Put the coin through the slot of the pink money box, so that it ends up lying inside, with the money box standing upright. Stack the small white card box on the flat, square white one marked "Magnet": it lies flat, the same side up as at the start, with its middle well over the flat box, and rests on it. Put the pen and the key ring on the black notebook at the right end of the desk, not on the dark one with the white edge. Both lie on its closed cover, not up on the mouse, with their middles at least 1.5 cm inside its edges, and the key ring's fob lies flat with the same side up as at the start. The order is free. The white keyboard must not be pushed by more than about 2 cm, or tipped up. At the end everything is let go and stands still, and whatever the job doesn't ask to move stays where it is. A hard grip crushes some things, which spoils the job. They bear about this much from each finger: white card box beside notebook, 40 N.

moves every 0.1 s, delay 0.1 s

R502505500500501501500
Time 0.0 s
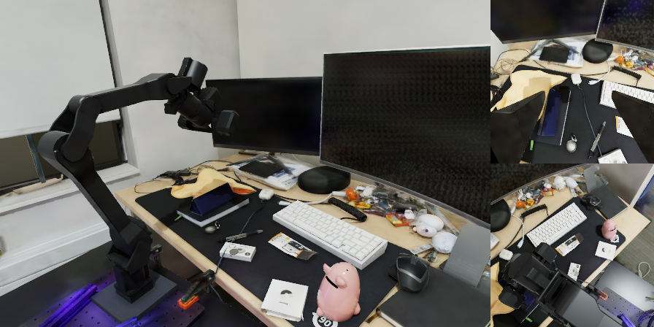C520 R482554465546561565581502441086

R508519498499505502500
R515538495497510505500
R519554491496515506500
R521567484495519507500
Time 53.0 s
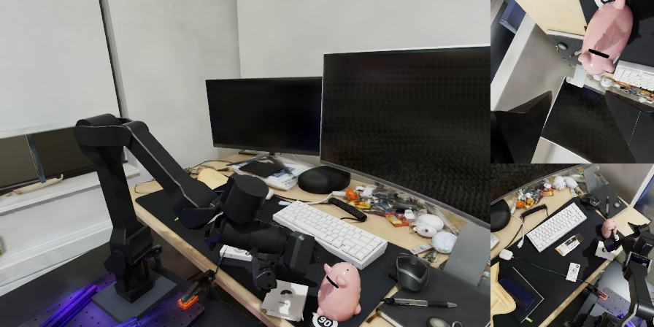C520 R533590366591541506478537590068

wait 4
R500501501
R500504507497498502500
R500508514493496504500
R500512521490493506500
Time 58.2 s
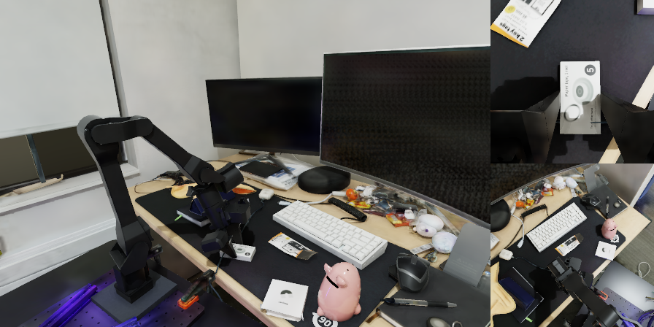C520 R490626421540591488468502405046

R500494500500500500495
R500488499500500500506
R500485500
R500486500
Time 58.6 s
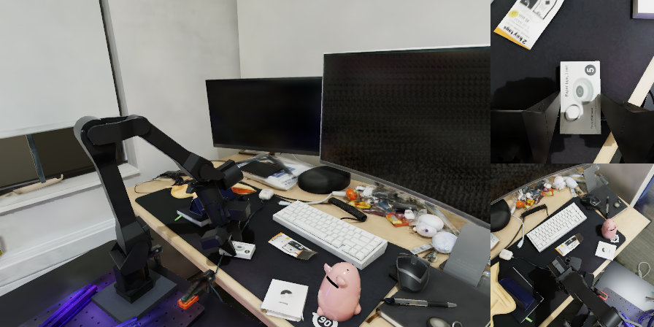C520 R489622421540591488467502405046

R500485501
R500485501
R500491501
R500497500
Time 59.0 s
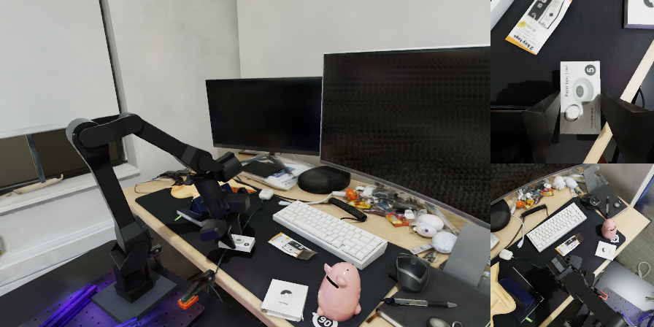C520 R489617421540591488468502405046

hold
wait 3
R503500499
R511500493500501501500
R520500484
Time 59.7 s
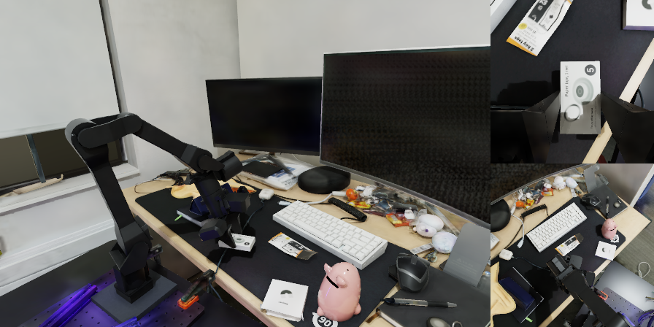C520 R491617420539591488467502406046

R529500473500502501500
R534501464
R537500455500502501500
R536499448
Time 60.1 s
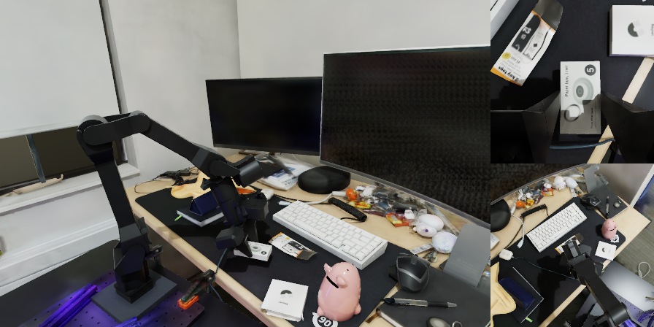C520 R504618407538592488465502406046

R532499443500501499500
R526500443499501498500
R519500448498501498500
R513500458
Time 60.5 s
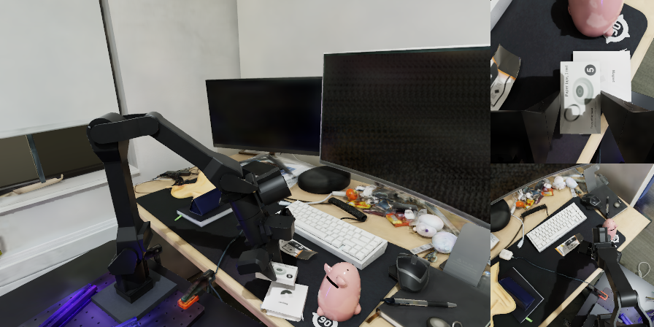C520 R514618384539591486463502407046

R507500473
R502500489
R501500498
hold
